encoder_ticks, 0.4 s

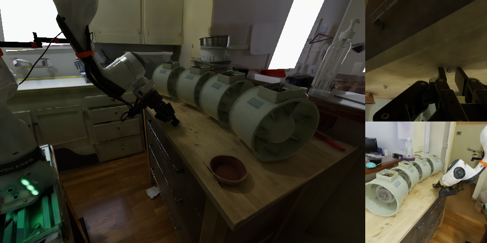R joints -13 4 7 -144 -94 144 134, 513 -137 14, 40 -62 -68, 84 55 0, 21. Camera 141 -597 321, 60 66 -45, 75 -66 3
1901,2089,2124,410,974,3691,3570,21

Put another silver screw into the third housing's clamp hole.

1903,2087,2123,408,981,3695,3563,0
